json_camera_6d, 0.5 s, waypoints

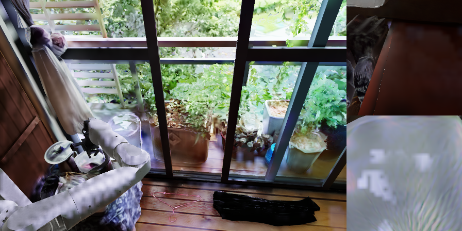R -487 230 1415, -22 85 49, -61 -51 61, 60. L -942 297 1050, 5 75 65, -100 0 8, 89. Camera 1707, -7 -74 -67
{"right": {"position": [-0.487, 0.230, 1.415], "rotation": [-0.765, 0.159, -0.624, -0.605, -0.509, 0.612], "gripper": 0.060}, "left": {"position": [-0.942, 0.297, 1.050], "rotation": [-0.063, 0.657, -0.752, -0.997, -0.003, 0.081], "gripper": 0.089}}

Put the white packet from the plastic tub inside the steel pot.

{"right": {"position": [-0.500, 0.197, 1.462], "rotation": [-0.939, -0.099, -0.330, -0.188, -0.655, 0.732], "gripper": 0.050}, "left": {"position": [-0.942, 0.297, 1.050], "rotation": [-0.063, 0.657, -0.752, -0.997, -0.003, 0.081], "gripper": 0.089}}
